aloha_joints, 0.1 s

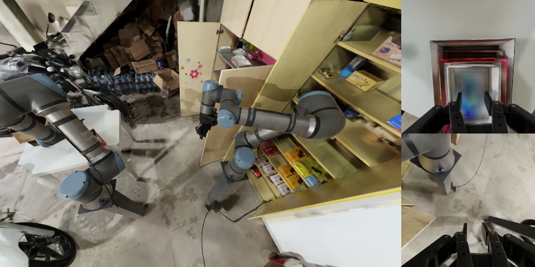R joints -26 -62 -125 -87 107 -150, 167 -207 436, -29 7 -95, -52 83 22, 30. L joints -53 -129 -116 -24 90 1, 506 651 73, 1 1 -100, 60 -80 0, 45. Camera -274 -24 1078, 57 -21 -79, -21 -97 11
[-0.917, -2.259, -2.026, -0.417, 1.571, 0.011, 0.51, -0.454, -1.082, -2.174, -1.517, 1.870, -2.616, 0.35]

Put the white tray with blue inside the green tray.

[-0.917, -2.271, -2.025, -0.406, 1.571, 0.011, 0.97, -0.454, -1.082, -2.174, -1.517, 1.870, -2.616, 0.35]
